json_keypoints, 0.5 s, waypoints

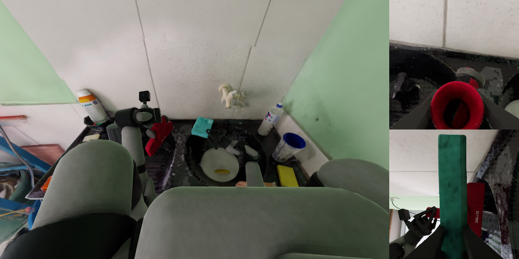R 503 -14 125, 65 76 1, 0 1 -100, 15. L 540 254 200, 78 0 -63, 9 -99 12, 39. Base. Camera 63 59 609, 69 -1 -73, 0 -100 1
{"right": {"points": [425.3, -105.5, 124.5, 503.2, -14.3, 143.0, 503.3, -14.1, 107.5]}, "left": {"points": [447.0, 254.1, 274.9, 543.1, 224.6, 203.1, 537.6, 283.1, 196.0]}, "base": [0.0, 0.0, 0.000]}

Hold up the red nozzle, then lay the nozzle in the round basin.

{"right": {"points": [426.7, -105.2, 124.6, 504.7, -14.1, 135.3, 504.7, -13.9, 115.3]}, "left": {"points": [465.7, 156.6, 284.7, 564.8, 144.0, 217.4, 563.0, 163.6, 214.1]}, "base": [0.0, 0.0, -0.001]}
